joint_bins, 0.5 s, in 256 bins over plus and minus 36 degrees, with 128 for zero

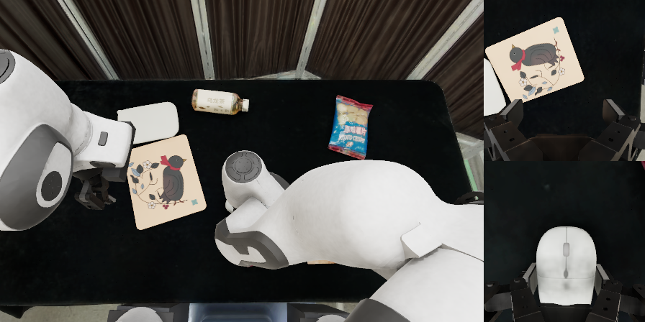R joints 16 14 16 -151 -12 163 107, 346 -7 27, -1 0 -100, -95 32 1, 57. L joints 0 -41 -1 -153 0 112 45, 332 249 312, 2 2 -100, -100 2 -2, 85. Camera 159 -11 857, 37 1 -93, 4 -100 0

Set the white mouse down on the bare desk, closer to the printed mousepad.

130 133 125 129 125 132 130 53 128 128 128 128 128 128 128 255
